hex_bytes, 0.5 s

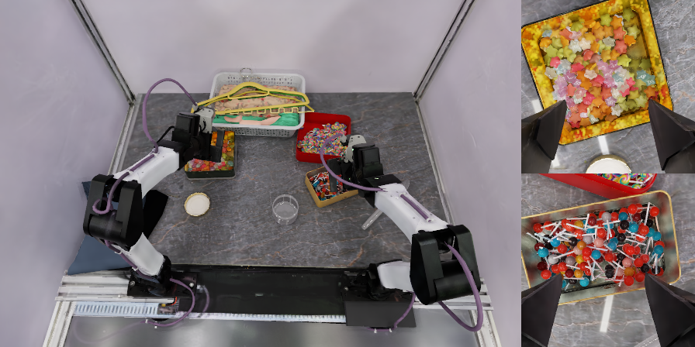R 226 894 492, -12 73 67, 98 0 18, 85. L -213 879 600, 18 72 67, 96 1 -27, 85. Camera 989, -4 87 50, 100 4 0

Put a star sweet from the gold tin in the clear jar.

7F87FA7FB8057FA8000007FB7FC802800800800000
